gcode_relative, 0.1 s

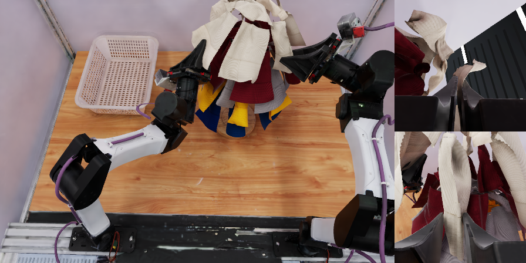R 369 -202 410, 54 83 13, 84 -53 -13, 25. L 403 10 410, 91 -12 40, -22 68 70, 5. Camera -161 -6 962, 50 3 -87, 3 -100 -2

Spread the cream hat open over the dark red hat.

T1 G91 G1 X0.4 Y0.1 Z-1.6 A0.0 B0.0 C0.0 S0.0
T2 G91 G1 X0.0 Y0.5 Z-1.6 A0.0 B0.0 C0.0 S0.0
